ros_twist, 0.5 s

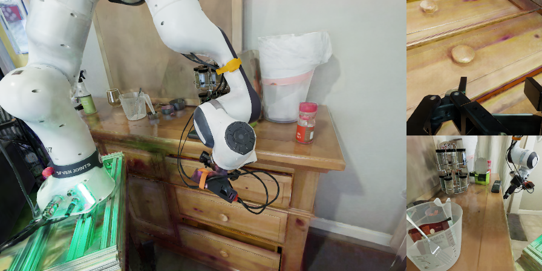R 414 -30 -89, 6 68 -73, -67 57 48, 70. Camera 214 -590 360, 25 86 -45, 94 -33 -10

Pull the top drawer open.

twist: {linear: {x: 0.022, y: 0.009, z: -0.099}, angular: {x: 0.05, y: 0.04, z: -0.09}}
gripper: {position: 0.070}
